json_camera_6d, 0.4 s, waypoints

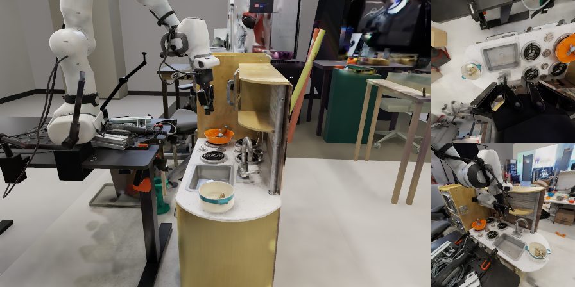R -25 -131 1160, 15 93 32, 24 -35 90, 44. Camera 564, 0 -94 -35
{"arm": {"position": [-0.025, -0.131, 1.160], "rotation": [-0.958, 0.062, 0.279, 0.241, -0.354, 0.904], "gripper": 0.044}}

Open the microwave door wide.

{"arm": {"position": [-0.008, -0.248, 1.259], "rotation": [-0.950, 0.170, 0.261, 0.190, -0.347, 0.918], "gripper": 0.044}}
